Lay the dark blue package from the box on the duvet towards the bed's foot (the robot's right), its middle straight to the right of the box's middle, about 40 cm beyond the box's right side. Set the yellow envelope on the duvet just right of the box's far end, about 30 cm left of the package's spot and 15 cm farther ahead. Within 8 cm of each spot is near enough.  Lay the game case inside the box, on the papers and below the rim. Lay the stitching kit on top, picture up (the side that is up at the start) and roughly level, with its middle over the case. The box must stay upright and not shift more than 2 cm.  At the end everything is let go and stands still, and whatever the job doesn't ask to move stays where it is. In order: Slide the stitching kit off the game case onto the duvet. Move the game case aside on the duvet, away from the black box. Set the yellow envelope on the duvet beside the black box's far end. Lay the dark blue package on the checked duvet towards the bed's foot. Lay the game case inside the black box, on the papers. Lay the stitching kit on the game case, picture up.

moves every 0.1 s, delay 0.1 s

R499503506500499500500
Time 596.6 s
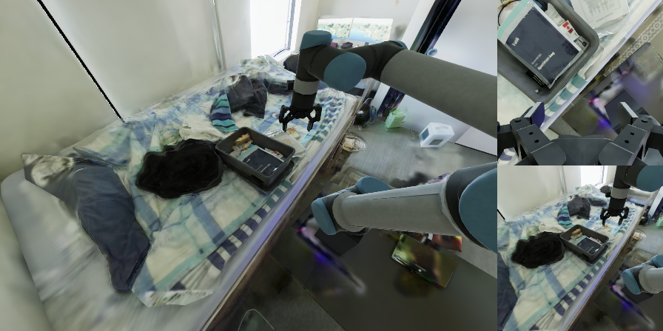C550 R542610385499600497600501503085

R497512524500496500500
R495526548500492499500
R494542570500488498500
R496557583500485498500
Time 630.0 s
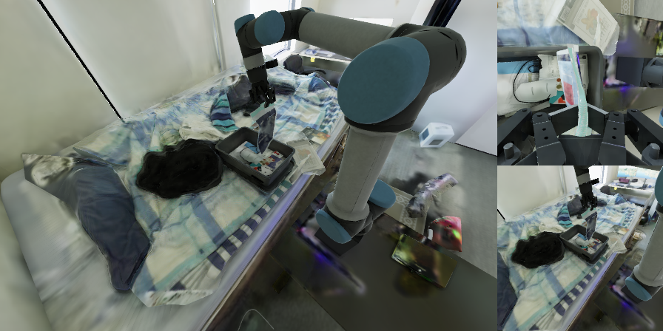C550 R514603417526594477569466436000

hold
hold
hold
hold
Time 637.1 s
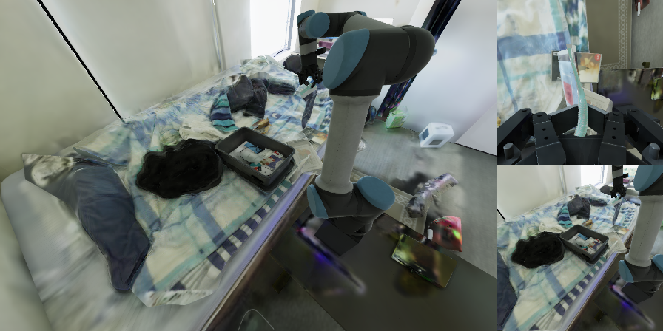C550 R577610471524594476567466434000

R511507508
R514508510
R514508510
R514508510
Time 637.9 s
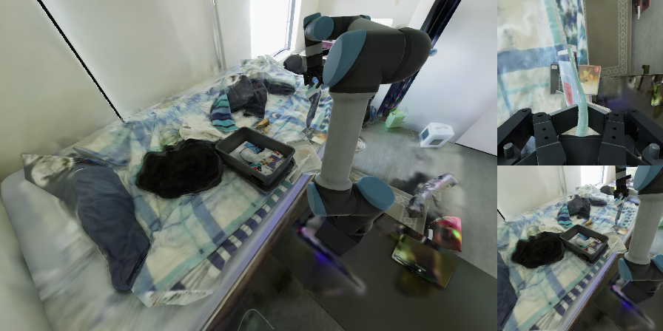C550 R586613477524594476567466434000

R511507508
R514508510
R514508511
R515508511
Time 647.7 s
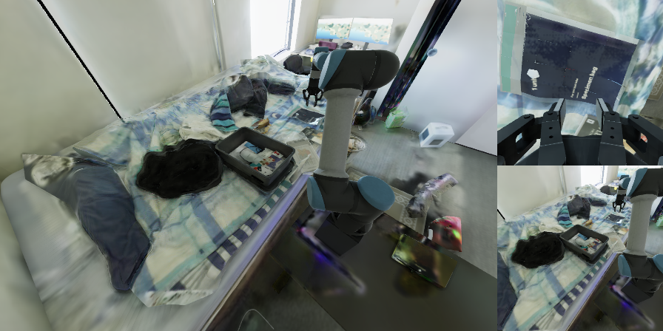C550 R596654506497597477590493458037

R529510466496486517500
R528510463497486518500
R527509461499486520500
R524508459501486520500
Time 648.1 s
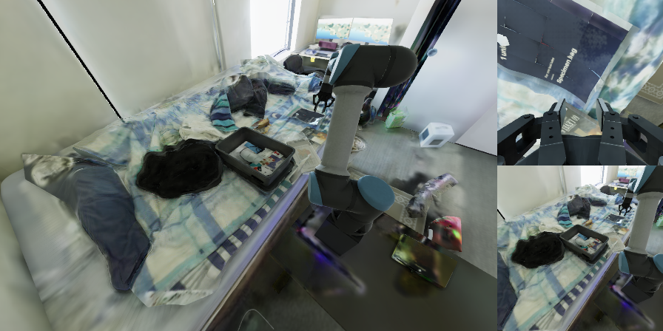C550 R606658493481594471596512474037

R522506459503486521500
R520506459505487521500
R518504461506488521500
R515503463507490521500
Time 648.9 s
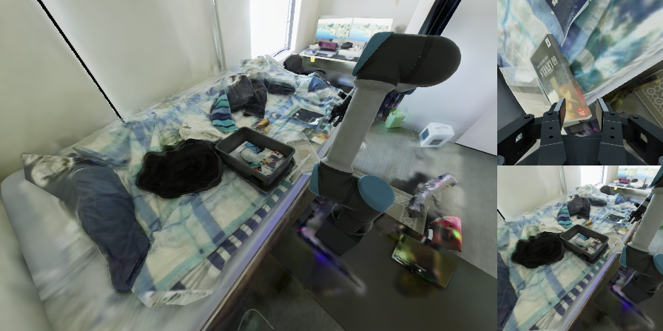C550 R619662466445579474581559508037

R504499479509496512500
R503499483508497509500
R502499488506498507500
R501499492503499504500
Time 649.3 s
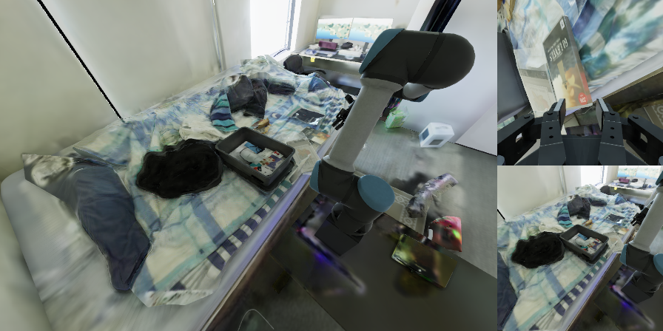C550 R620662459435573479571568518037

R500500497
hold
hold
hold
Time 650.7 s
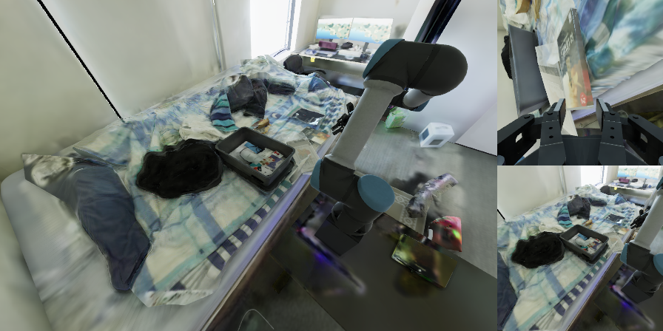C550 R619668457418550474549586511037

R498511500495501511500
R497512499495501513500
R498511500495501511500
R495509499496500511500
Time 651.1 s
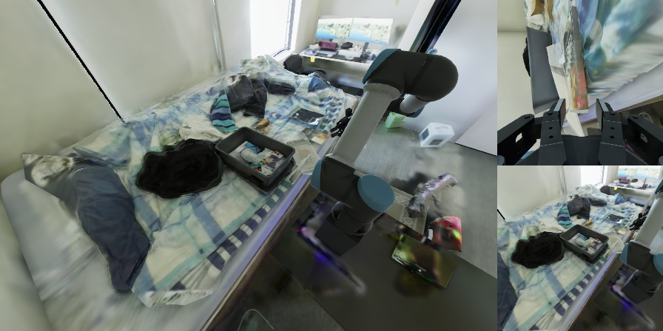C550 R618672456411535471535594505037

R492507498496500512500
R488507497496501514500
R487505497496501512500
R487503497497501507500
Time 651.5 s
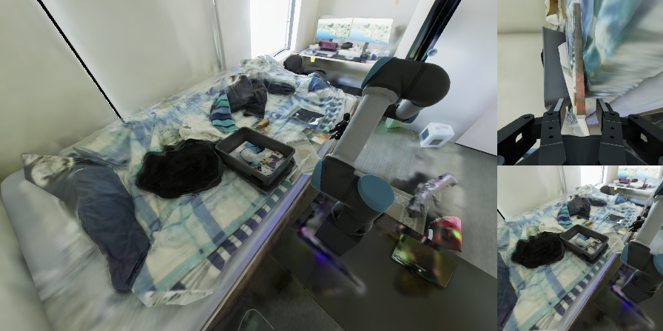C550 R615674455406520471521598500037

R488503497499500504500
R488502497
R488501497
R492500498
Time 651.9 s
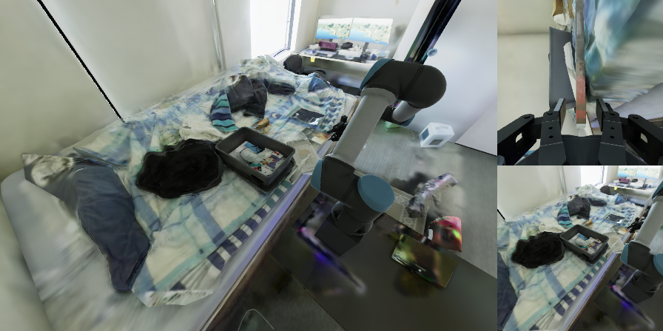C550 R610675454405514471515599498037

R497500499
R499500500500500499463
R499500500500500499463
R500499500500500500465
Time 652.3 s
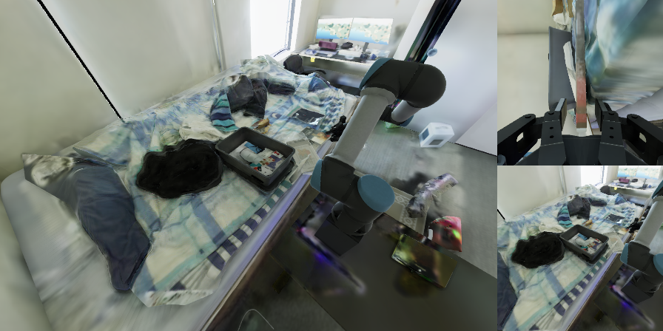C550 R609675454405515471516599498019

R500499501500500500481
R500500501500500500489
R500501500500500500489
R500501500500500500489
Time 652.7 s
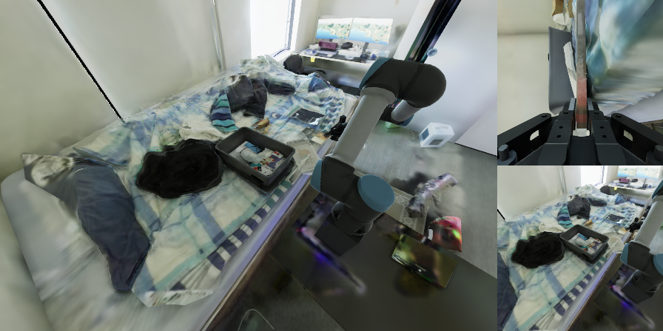C550 R609674454405515471516599498011

hold
hold
hold
hold
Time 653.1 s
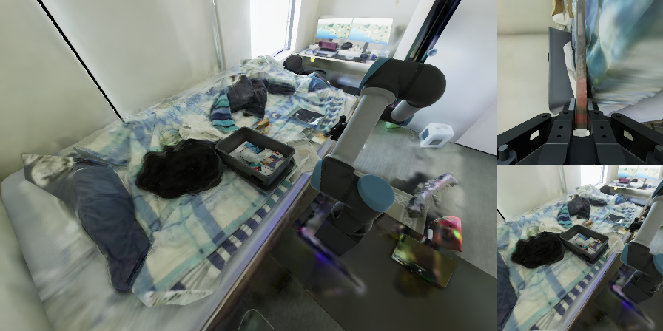C550 R609675454405515471516599498011

R501485501
R501470501
R490457495502499499490
R479456487504499497490
R467456480506498496490
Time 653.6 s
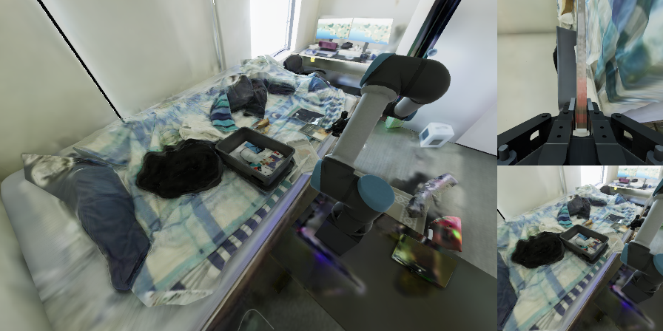C550 R607665453406516471517599499011

R463457477507498495490
R459458475507497495490
R459459475507498495490
R459459475507498495490
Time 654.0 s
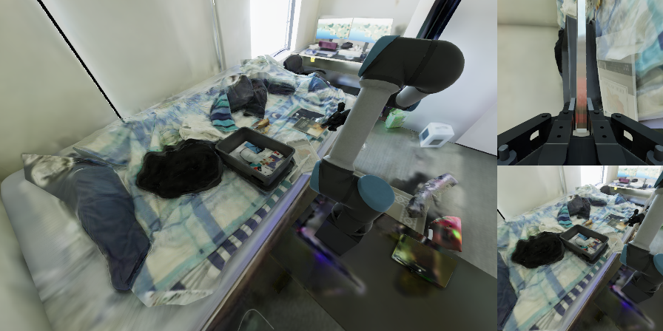C550 R593649444408523470522597508011

R459459475507498495490
R459459474507498495490
R459459474507498495490
R474474483505499497490
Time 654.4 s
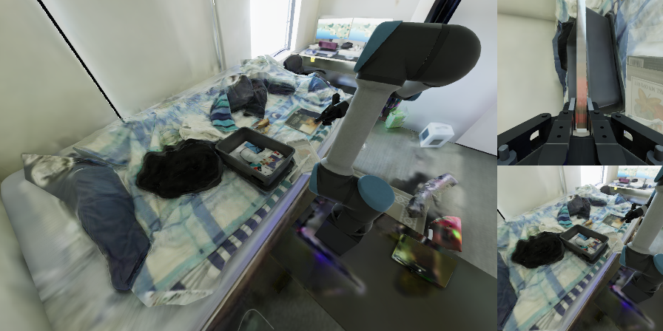C550 R578635435410532470528595517011

R489488493
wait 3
R496501499
R487506496501499498490
R475513493502498495490
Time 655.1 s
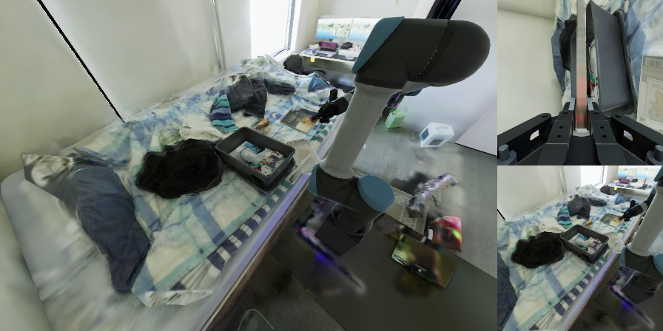C550 R573631432411534470530593520011

R463519488504497492490
R453523483506497491490
R446525478508497491490
R442525473509497492490
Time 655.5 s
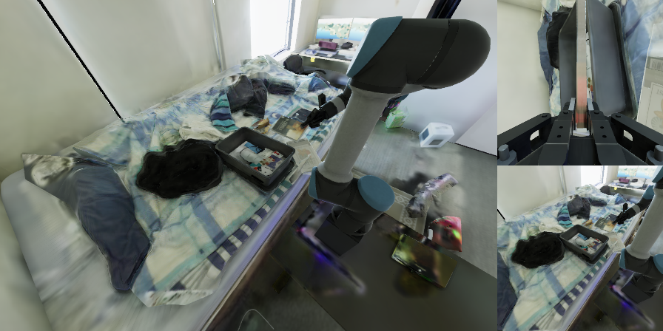C550 R559638427416544469537589526011

R441524468509497493490
R442522464509497494490
R446519461510497495490
R451515460510497496490
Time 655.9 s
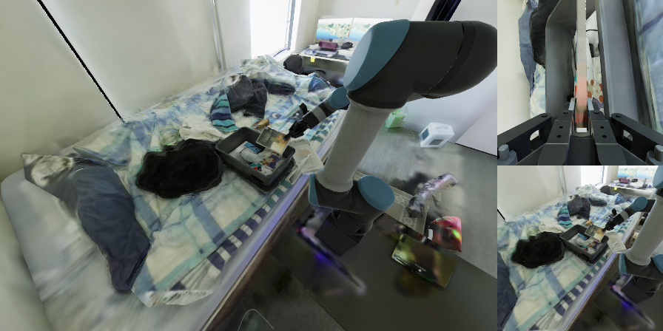C550 R538647416421555472544582538011

R458511461509497498490
R465508465507498499490
R474505472505498500490
R484503482503499500490
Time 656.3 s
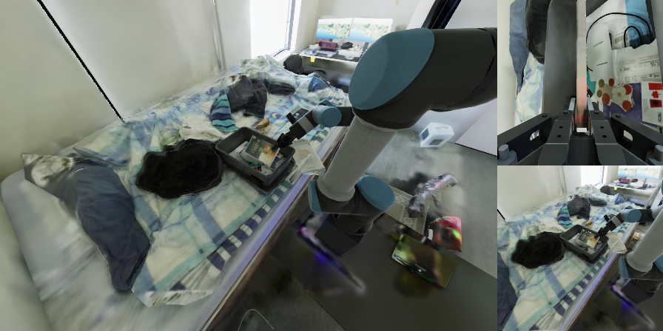C550 R523651402424560476545576547010

R494501492
R499500498
hold
hold
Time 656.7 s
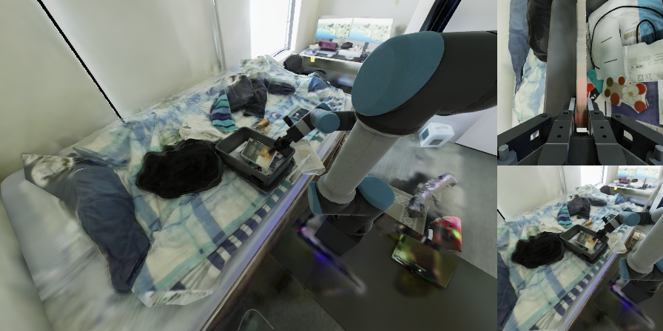C550 R521652399424560476544575549010

hold
R499504499
R499510499501500499490
R499513499
R500513499
R500511499
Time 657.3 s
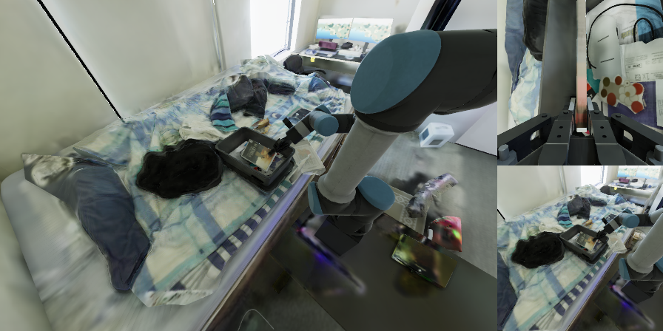C550 R520655399425561477545574550010

R500511499
R501508501503500497514
R502506501507500494509
R503505502510500491516
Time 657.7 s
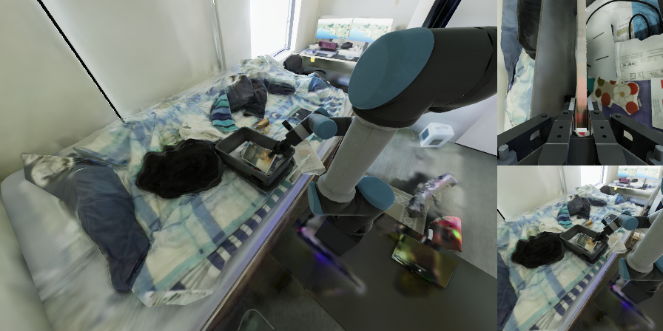C550 R520658399426563478546572552015

R503506503511500490506
R504508504511500490510
R504508504511500490505
R505508504511500490507
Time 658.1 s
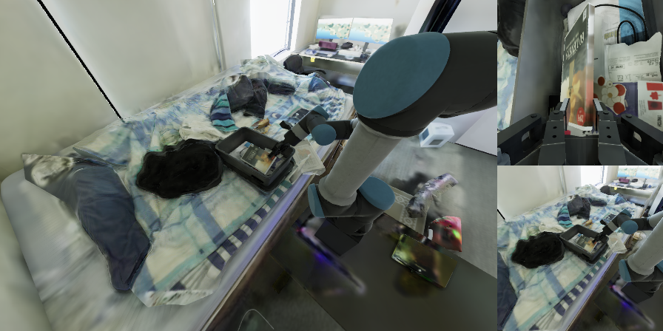C550 R522660401434574488554558561028

R504507504511500490500
R505506505510500492500
R505504505509500493500
R505502505505500496500
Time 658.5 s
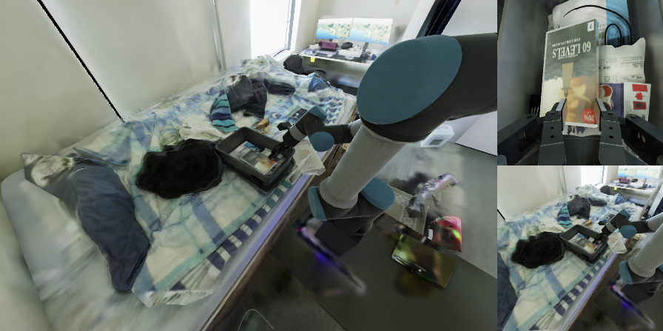C550 R523663403443582499560543568033

R505500505
R505498505
R505496506
R508482504
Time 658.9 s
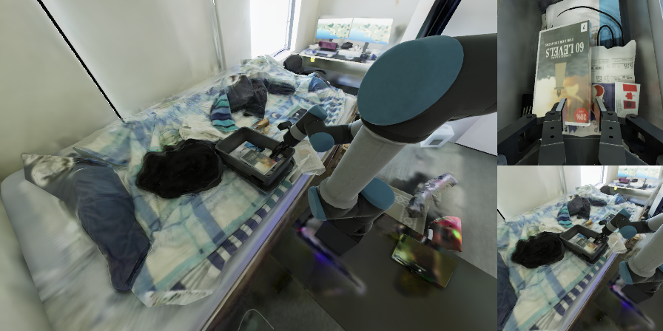C550 R525663404445584501561539569033

R511468503499501500500
R521456505496505501500
R529453507492509503500
R536451509490512504500
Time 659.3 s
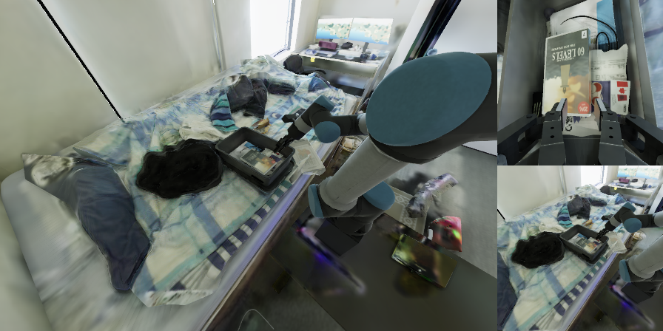C550 R530651405445583500563542565033

R536451509490512504500
R523469506494508502500
R510486503498503501500
hold
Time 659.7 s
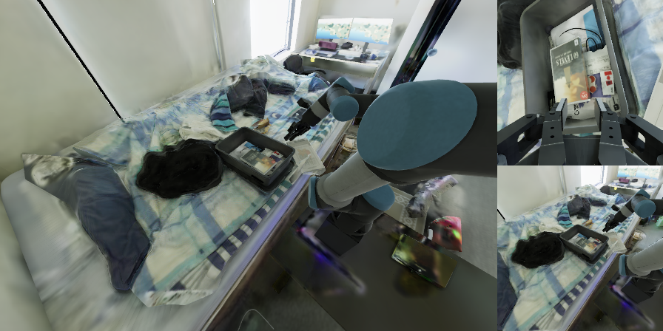C550 R541637407441581498569551552033

hold
R501499502
R501499502
hold
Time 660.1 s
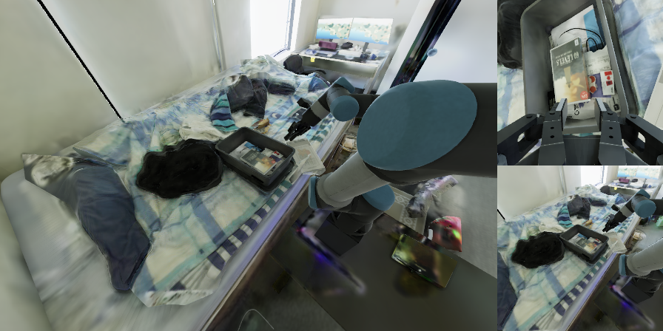C550 R541637407441581498568551552033

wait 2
R505503503499501500500
R519512509497504499500
R540525517494508499500
R560537521491512499500
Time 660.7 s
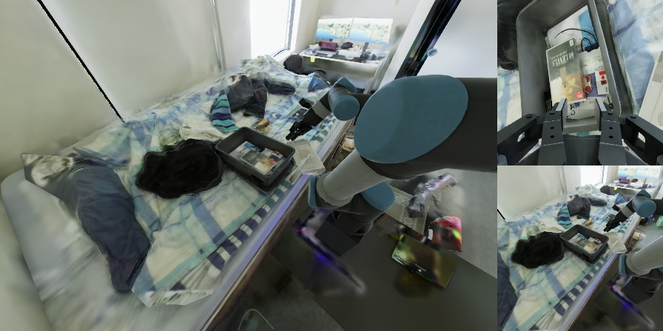C550 R545639410441581498570552549033

R575545519488514501500
R582549511486516503500
R584549501486516505500
R578547491487516506500
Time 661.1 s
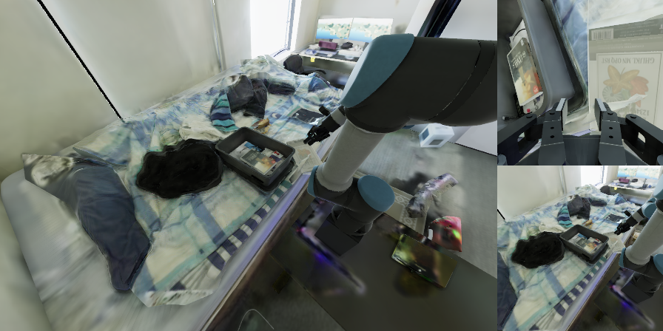C550 R573655416440580497576559527033

R569542483489514507500
R556536480490513507500
R541526481493510507500
R523517486495506505500
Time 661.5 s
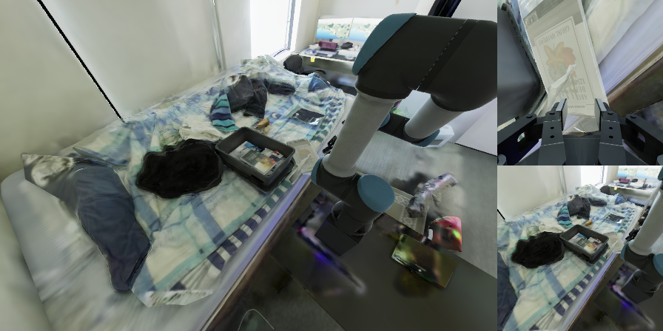C550 R597669411433574499574567505033

R508508492498502503500
R500503496
R498501498
R498501498
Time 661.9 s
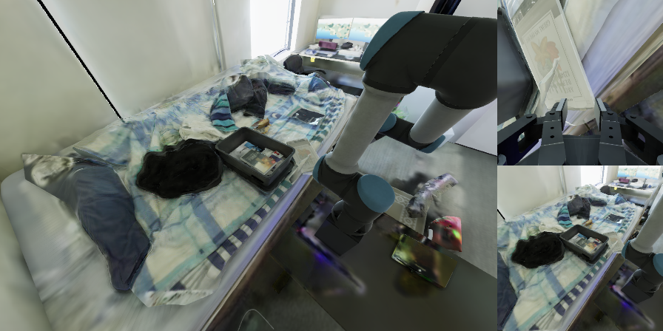C550 R602672409431572499572569501033

R498501498
R498501498
hold
hold
hold
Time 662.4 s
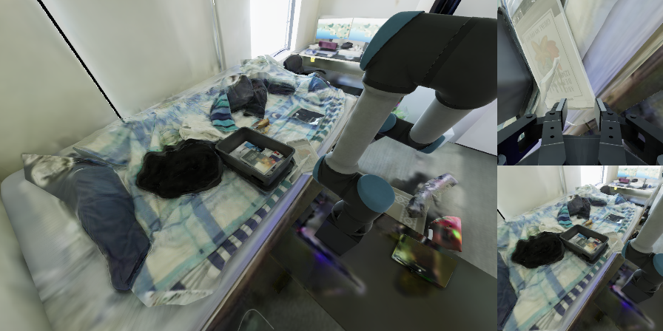C550 R601672409430572499572570501033

hold
R499505500502499508500
R499510500503499515500
R499514500504499521500
R499513501504499521500
R499513501505499521500
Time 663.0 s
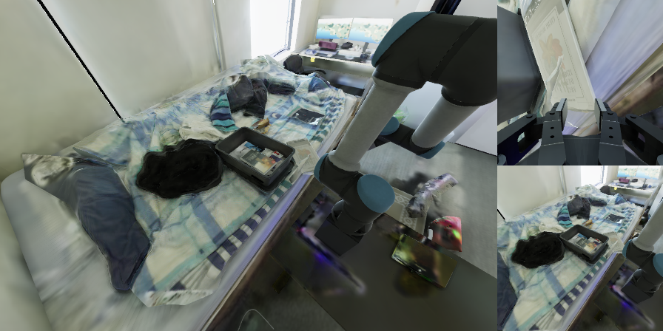C550 R601676408418557500557582504033

R500513502505499521500
R500513501505499521500
R500513501505498521500
R499513501504498521500
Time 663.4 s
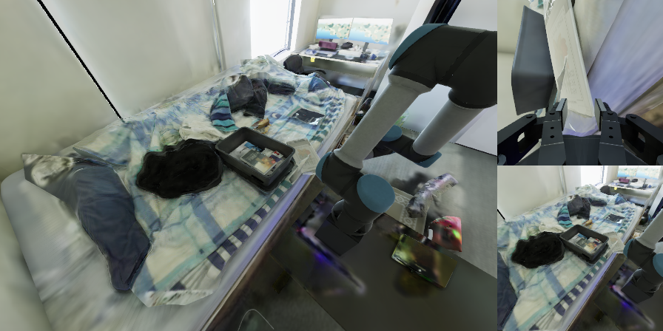C550 R600680408406533501533594510033

R499513502504498521500
R495510502503499520500
R491508501502499519500
R487505501501498516500
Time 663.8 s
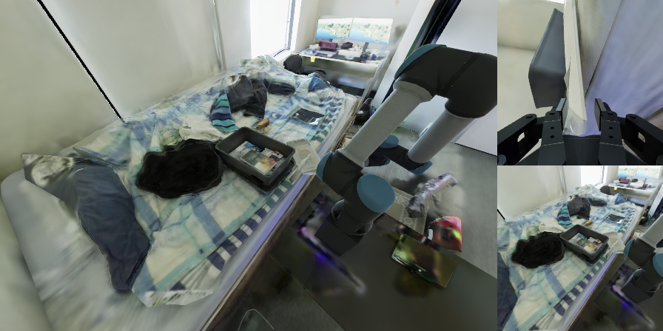C550 R598684408400507500507599515033

R487503501500498514500
R487500502500499508500
R488500501500500504500
R488499501
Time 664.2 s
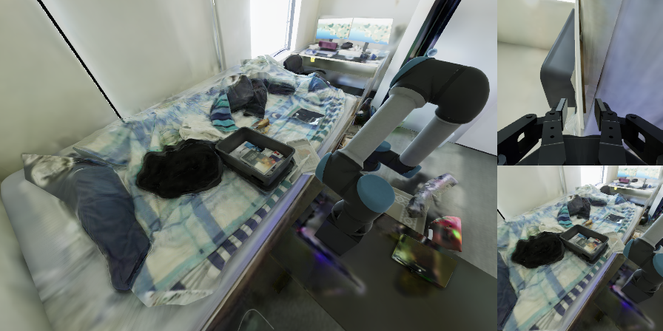C550 R593685408400491498491598515033

R488499501
R492499501
R496500501
R500500501500500499467
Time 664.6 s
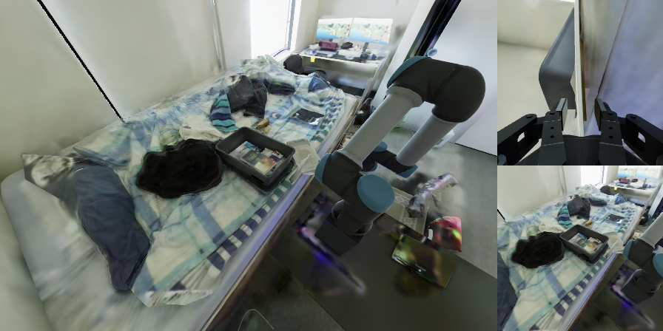C550 R589685408400490498490598515033

R500500501500500499467
R501500501501500499469
R500500501501500500485
R500500501500500500492
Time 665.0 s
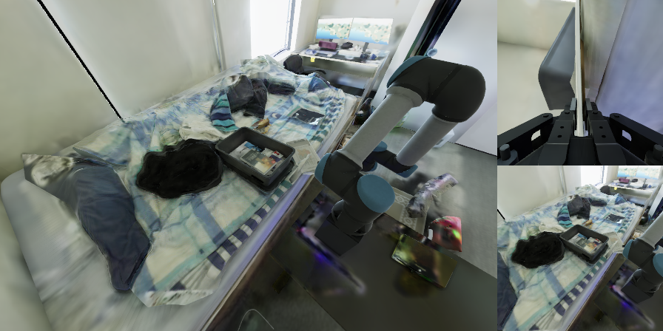C550 R589685408400491498490598515008

R501501501500500499492
R501501501500500499492
hold
hold
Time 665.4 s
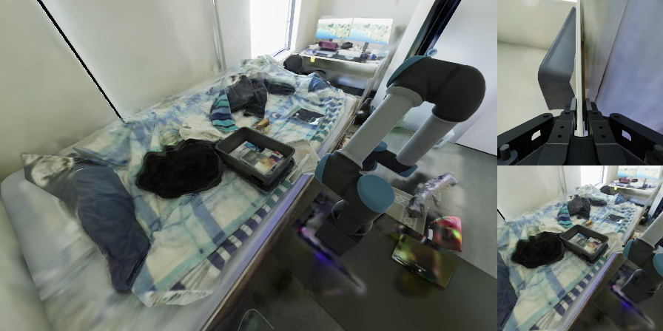C550 R589685408400491498491598515008

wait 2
R504482504
R507463508
R509450511
R509450512
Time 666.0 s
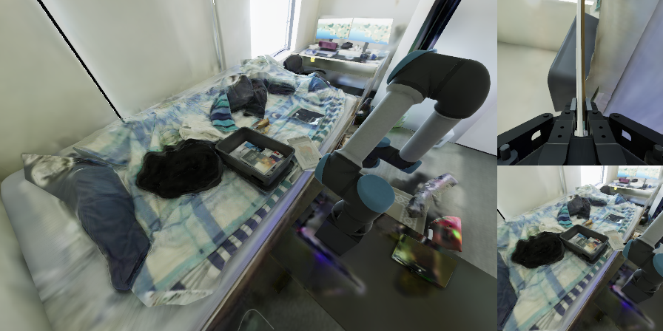C550 R591677410400491498491598515008

R509450511
R510450511
R501451508501499498492
R492451506502497496492
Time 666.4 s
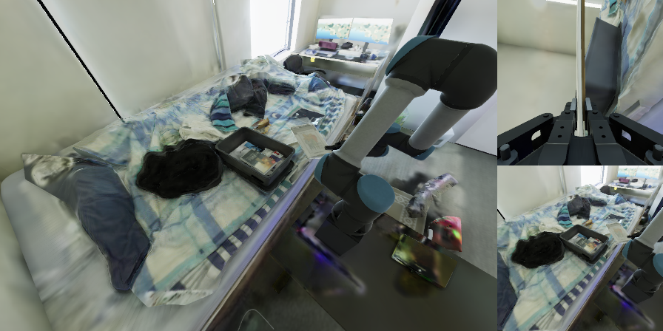C550 R594658413400491498491598515008

R474456500503494493492
R464461496503492490492
R456465493504491489492
R456465492504492488492
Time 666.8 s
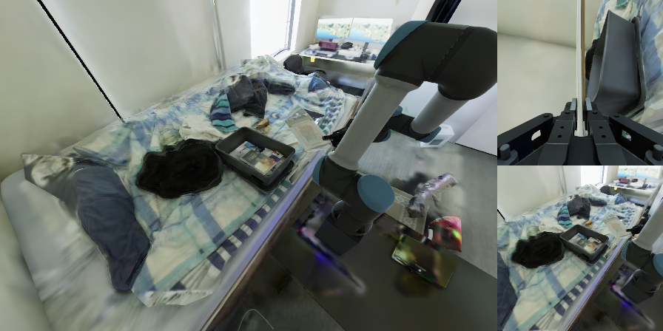C550 R584643413401501490499598518008

R455465492504492489492
R455465491503492489492
R471478495502494493492
R488490498501497497492
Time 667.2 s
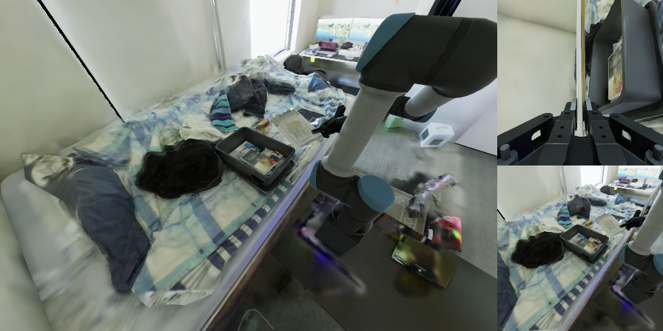C550 R568631410403516480511597523008

hold
hold
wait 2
R496503500500499499492
R484510499500496494492
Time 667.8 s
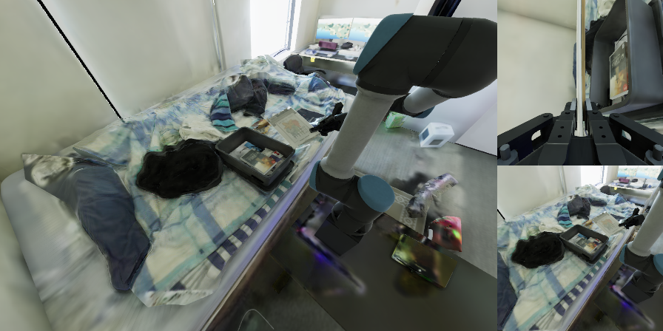C550 R567629410404517479512596524008

R467520497500491489492
R451527495501488484492
R440529492503486483492
R434527489505487482492
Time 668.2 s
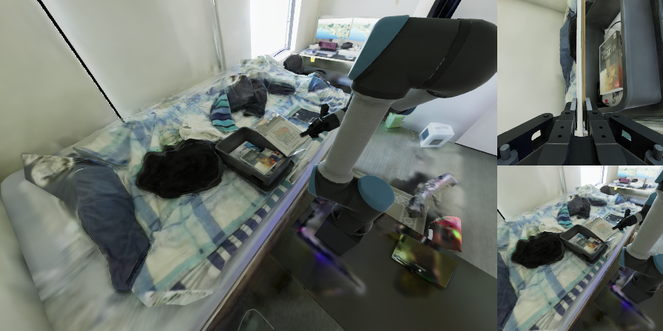C550 R554637409411531468523593527008

R433522486506488484492
R438516485507490487492
R450510486506492492492
R467505489504495495492
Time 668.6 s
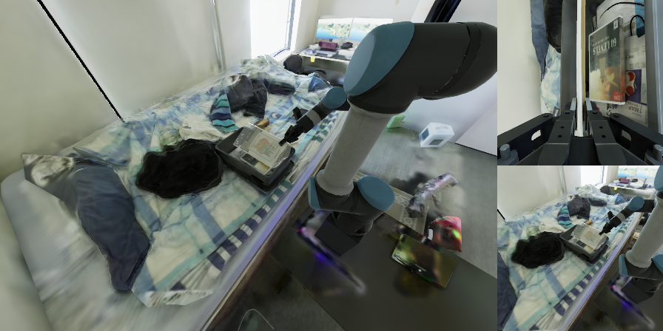C550 R531645405424550459536585538008

R485502494502498498492
R496500497
hold
hold
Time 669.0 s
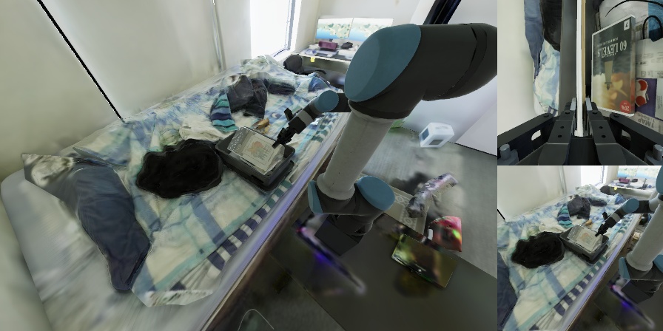C550 R525645403427554458537583542008

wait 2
R500505499
R500510500
R500513500
R500513500
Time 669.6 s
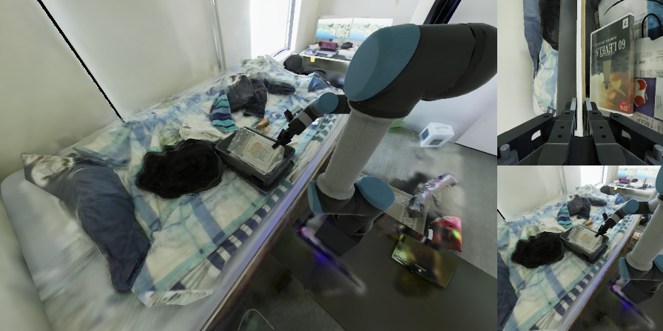C550 R525648403427554458537583542008

R500512499
R500510500
R501508501504501496514
R502507502509501492509
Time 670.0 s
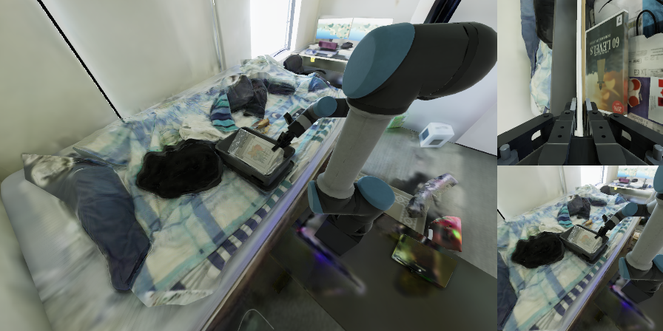C550 R525651403427555459538582542008

R503507502513500488516
R503508503514500487505
R503509503515500487513
R503509503515500487507
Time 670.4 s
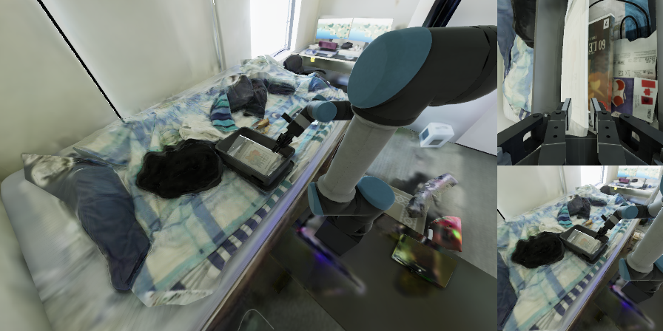C550 R526654404436570469549568554024

R503509503515499487510
R504509504514500488500
R504508504512500489500
R504507504511500490500
